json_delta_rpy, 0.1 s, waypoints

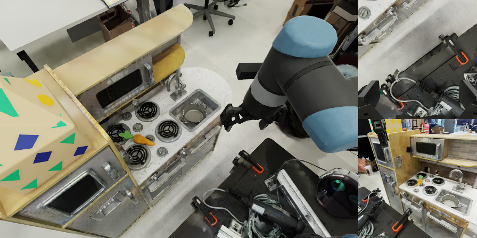R 376 -27 526, 7 -1 -100, -58 -82 -4, 85. Camera 270 288 1006, 41 -35 -84, -64 -77 0

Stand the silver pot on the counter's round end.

{"arm": {"position": {"x": 61.8, "y": -46.0, "z": -66.3}, "rotation": {"roll": -1.7, "pitch": -2.7, "yaw": 8.1}}}
